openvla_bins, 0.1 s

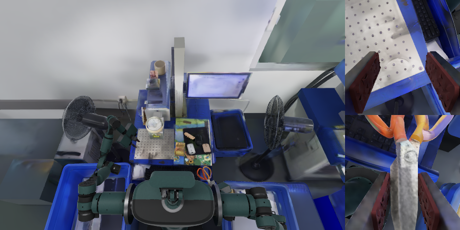R 262 485 1266, -18 6 98, 93 -31 19, 22. L -257 204 1317, 44 64 63, -38 77 -51, 39. Camera 1490, -2 -55 -83

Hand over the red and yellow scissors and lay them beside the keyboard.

128 128 128 128 128 128 0 128 128 128 128 128 128 118
